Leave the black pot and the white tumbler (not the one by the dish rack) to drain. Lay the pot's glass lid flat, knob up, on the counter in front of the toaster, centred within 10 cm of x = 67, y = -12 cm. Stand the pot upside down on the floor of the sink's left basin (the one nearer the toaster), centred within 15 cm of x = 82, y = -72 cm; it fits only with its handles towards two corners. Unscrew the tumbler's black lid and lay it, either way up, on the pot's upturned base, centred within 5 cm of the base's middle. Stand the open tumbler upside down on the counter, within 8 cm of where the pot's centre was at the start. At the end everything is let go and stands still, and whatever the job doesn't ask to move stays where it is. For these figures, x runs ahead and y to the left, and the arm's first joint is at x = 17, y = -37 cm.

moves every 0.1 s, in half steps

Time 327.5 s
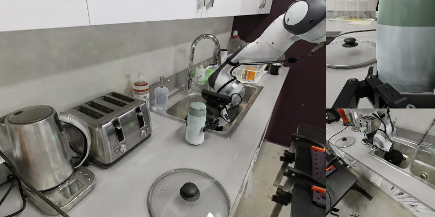C527 R527613421437507423423499563073e616512419

R500510496
R500510496
R500510496
R500510496
R500510496
R500510496
R500510496
R500506498502500500515
R500500500502500500515
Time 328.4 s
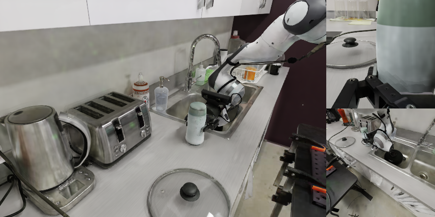C527 R527613421437507423423499563073e616512419

R502500500502500500515
R500498500500500500509
R496492500
R496488500
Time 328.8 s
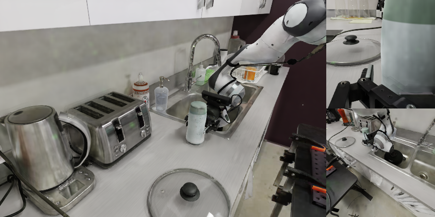C527 R528615421437508423422500563087e616513419

R510482516
R524476534
R546464558
R562452574
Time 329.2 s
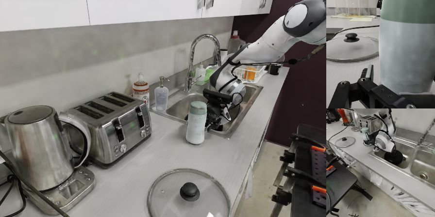C527 R531614426437510423422499563087e618513419

R566430576
R560414570
R546416550
R532422532
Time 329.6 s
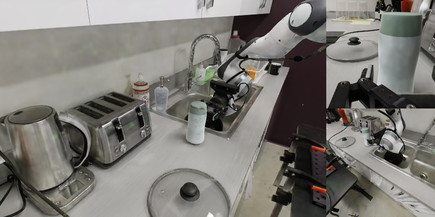C527 R539608436436508423423499564087e623512421

R516442512
R508460500
R504472492
R502476490
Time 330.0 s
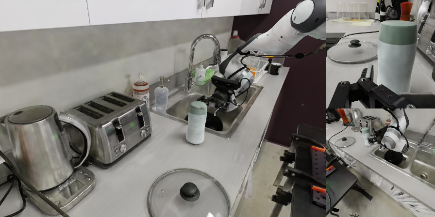C527 R541603439437509423423499564087e624510421

R502476490
R502476490
R502478492
R502482494
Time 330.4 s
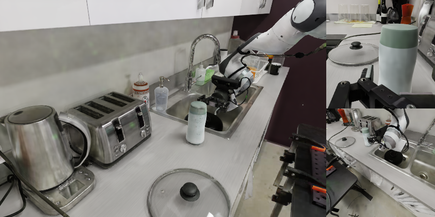C527 R541602439437508422422499563087e624509421

R502488494
R500494496
hold
hold
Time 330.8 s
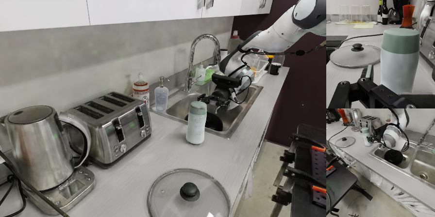C527 R541600438438508422422500562087e624507421

R500504502
R498504504
R498502504
R496502506
R496502504
R496502504
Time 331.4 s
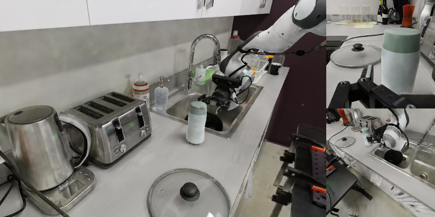C527 R542600437438508422422500562087e624507421

R496502504
R496502504
R498504504
R498504502
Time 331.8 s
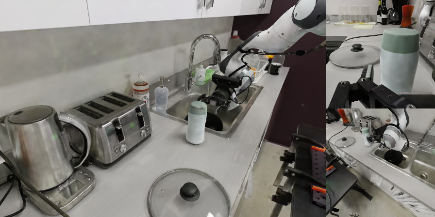C527 R542600438437507423422500563087e624507421

R498504502
hold
hold
hold
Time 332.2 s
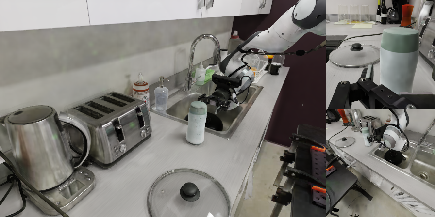C527 R541600438437508423422500563087e624507421

hold
hold
hold
hold
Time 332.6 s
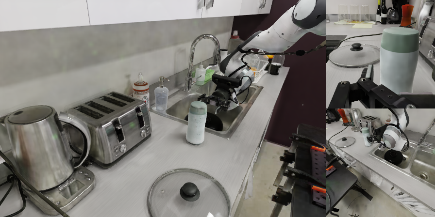C527 R541600438437508423422499563087e624507421

hold
hold
hold
hold
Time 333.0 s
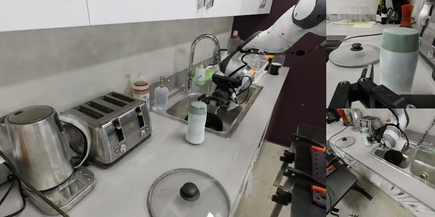C527 R541600438437508423422499563087e624507421

done
